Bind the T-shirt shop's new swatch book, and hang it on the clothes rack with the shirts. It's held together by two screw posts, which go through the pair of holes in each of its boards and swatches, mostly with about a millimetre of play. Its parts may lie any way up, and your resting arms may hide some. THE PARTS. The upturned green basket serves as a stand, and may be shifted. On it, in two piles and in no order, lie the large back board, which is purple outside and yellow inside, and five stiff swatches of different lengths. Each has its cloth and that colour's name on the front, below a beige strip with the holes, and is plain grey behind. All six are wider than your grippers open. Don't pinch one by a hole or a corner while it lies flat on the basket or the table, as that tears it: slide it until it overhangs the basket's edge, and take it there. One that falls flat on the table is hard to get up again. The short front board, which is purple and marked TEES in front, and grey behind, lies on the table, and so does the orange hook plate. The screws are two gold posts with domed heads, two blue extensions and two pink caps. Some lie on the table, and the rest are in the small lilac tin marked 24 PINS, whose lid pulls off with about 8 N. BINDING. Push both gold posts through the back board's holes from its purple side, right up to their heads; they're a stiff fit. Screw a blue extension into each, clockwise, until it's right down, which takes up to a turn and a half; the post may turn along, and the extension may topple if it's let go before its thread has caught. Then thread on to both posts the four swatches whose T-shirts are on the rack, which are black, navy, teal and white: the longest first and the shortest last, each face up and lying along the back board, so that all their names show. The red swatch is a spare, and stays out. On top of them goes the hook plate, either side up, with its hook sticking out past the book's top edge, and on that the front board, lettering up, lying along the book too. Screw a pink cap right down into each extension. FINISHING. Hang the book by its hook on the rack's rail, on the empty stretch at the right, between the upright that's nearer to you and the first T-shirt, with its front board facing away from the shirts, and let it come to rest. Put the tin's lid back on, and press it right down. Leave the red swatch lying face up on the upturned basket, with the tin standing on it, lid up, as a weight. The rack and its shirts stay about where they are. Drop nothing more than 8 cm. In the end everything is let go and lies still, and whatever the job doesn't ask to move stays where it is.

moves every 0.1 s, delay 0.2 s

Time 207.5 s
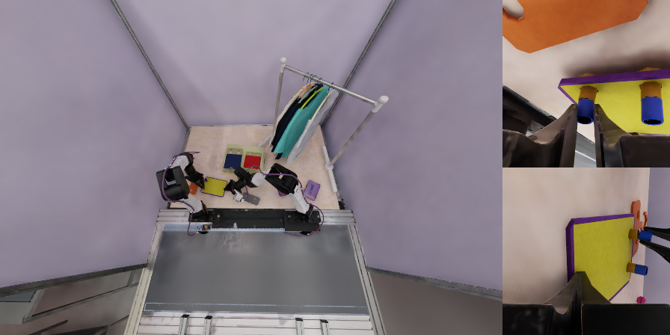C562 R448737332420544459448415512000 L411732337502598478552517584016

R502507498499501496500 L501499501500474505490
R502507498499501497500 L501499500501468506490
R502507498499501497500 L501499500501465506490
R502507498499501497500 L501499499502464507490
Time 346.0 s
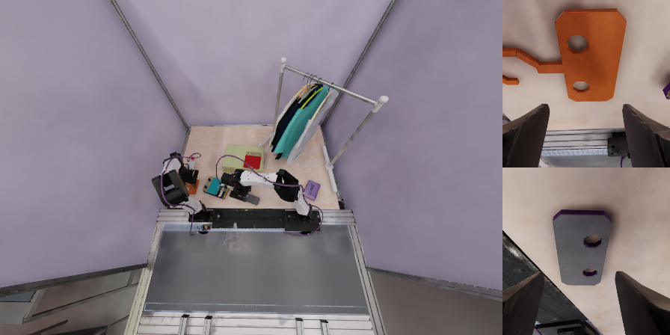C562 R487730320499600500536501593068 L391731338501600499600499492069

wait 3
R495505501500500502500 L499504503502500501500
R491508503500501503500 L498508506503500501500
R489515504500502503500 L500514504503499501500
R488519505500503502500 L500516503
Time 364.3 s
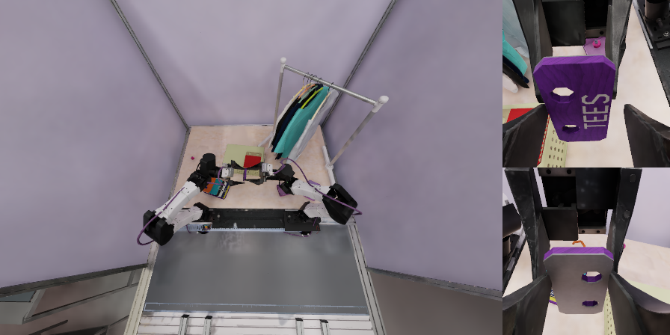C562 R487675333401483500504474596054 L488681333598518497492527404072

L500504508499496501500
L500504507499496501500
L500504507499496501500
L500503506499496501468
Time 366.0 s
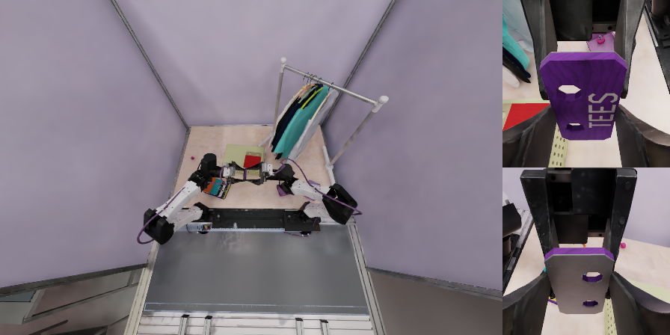C562 R487675333401483500504474597064 L488683335598519500495525403054

L499497498
L500497498
L499497498
R505501499500499500500 L500497497
R510502498 L500497498
R523503498500499500485 L500498498
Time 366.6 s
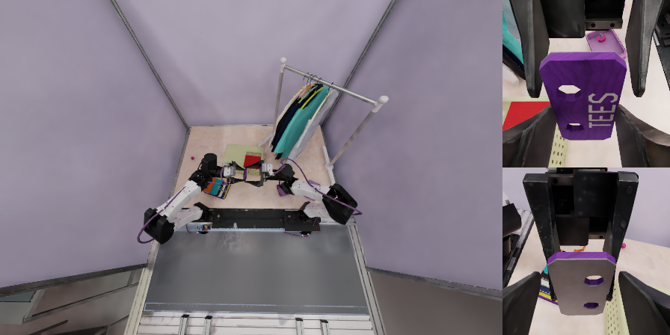C562 R487675333401483500504474597074 L488683335598520501496525403054

R535503498500501500485
R536506494493506497460 L496503498498500501490
R529510488486509494464 L491505496496501502490
R524511482481511493473 L480512492489497506490
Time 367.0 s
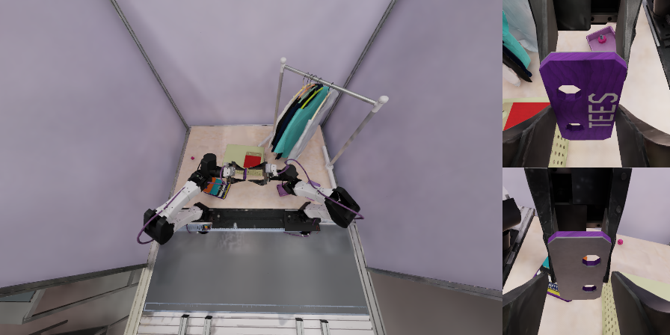C562 R493675333402483502506473596056 L488682335598519501496526403054

R523515486477514493494 L469520489481494510490
R527523491471518492500 L459530492471482518490
R530529495466520491500 L453538495463473524490
R537538498457524490500 L451540499461466529490
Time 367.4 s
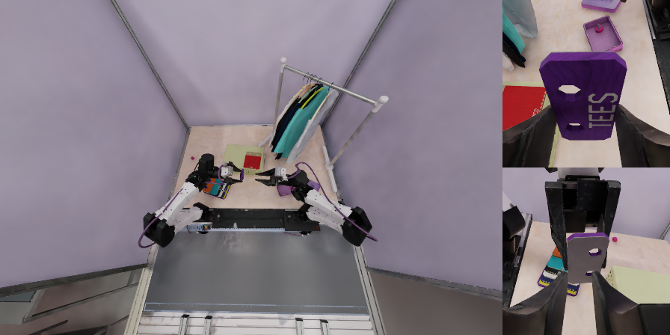C562 R502670326402481511515478597024 L482686334597524504501516401054

R542545500451526489500 L447541501460462533490
R546551501445529489500 L444543502460459535490
R548552502441531489500 L441545504461458538490
R548548501441533492500 L438546504463457540490
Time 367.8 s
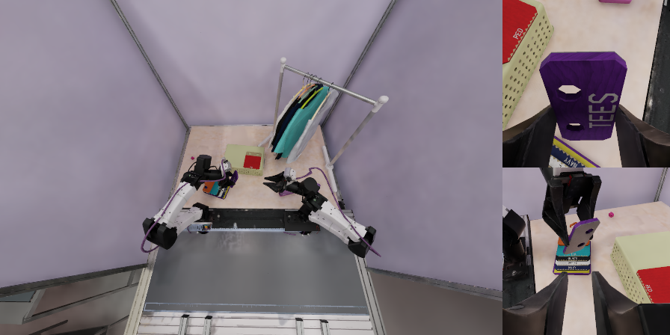C562 R513672322406489533533506594024 L470696335584551519529487405054

R549545500442534494500 L436545504465457542490
R547544501444536497500 L435543505468459544490
R547541501447537499500 L435541506471461546490
R545537502449539501500 L442535505476468542490
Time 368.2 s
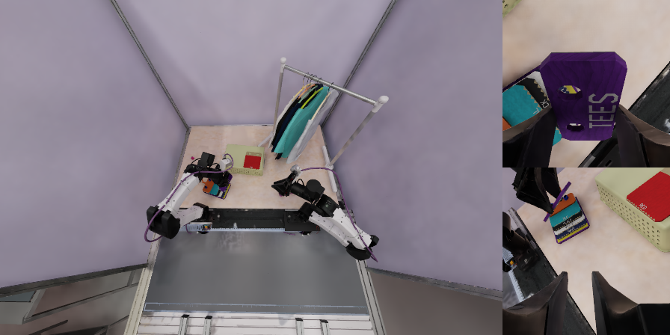C562 R525682322419517556557546568024 L454710337550584520569475431054

R543534501450539502500 L448529503481473539490
R540534502451541503500 L460517502488481529490
R537535502451542504500 L470507502492487521490
R535537503452543505500 L480499501496492514490
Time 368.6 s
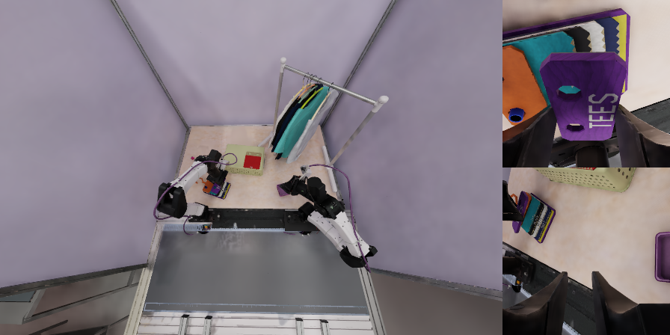C562 R539692325444546568573566515024 L440724338510599504591492459054

R535536505454546505500 L487495501498495509490
R535538508456548505500 L490494499498497506490
R533539509457548504500 L492494498498498505490
R531539512461546502500 L492495498497499505490
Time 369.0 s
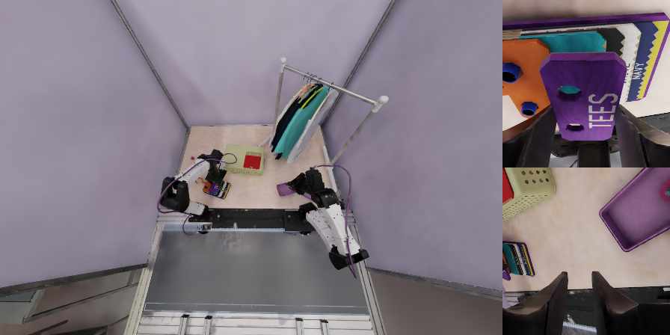C562 R551703328472576559564560453024 L436726339499600502594501466054

R530538515464545500500 L492495498497499505490
R526536515469539498500 L493496498498499504490
R524534516473536497500 L495498498498499503490
R520527515479529496500 L497499498
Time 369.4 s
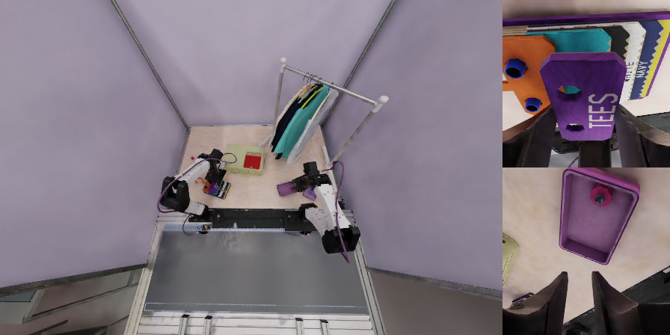C562 R559717332491595529534531411024 L435725339497600502594504467054

R517522514483525496500
R513513510489518497500
R511508507492514497500
R509503502495510498500
